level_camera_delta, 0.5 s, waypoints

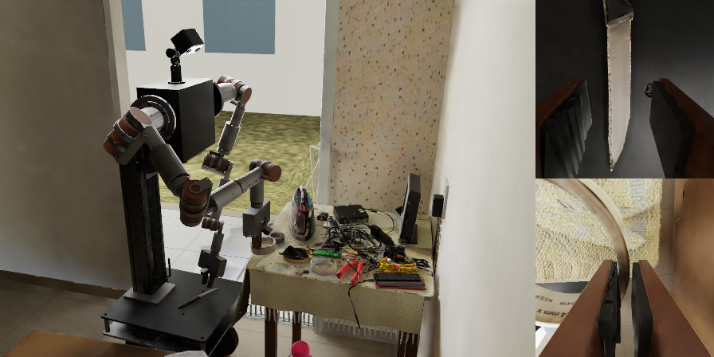R -38 795 1508, -1 100 -1, -36 -1 -93, 7. L -289 1257 1987, -24 94 -24, -71 -1 70, 32. Camera 876, 0 34 94, 100 0 0

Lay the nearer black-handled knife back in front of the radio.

R500500500500500500493 L500511501500499500498
